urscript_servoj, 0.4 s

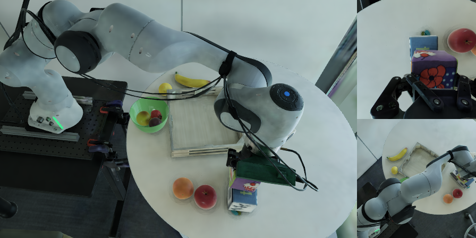R joints -14 50 -9 -59 6 108 -106, 724 -257 145, -2 -4 -100, -100 6 2, 71. Camera 558 -606 872, -7 58 -81, 99 11 0
servoj([-0.2400, 0.8674, -0.1574, -1.0342, 0.1039, 1.8854, -1.8577])
rq_move(50)

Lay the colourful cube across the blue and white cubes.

servoj([-0.2555, 0.9223, -0.1316, -0.9661, 0.1271, 1.8744, -1.8939])
rq_move(167)
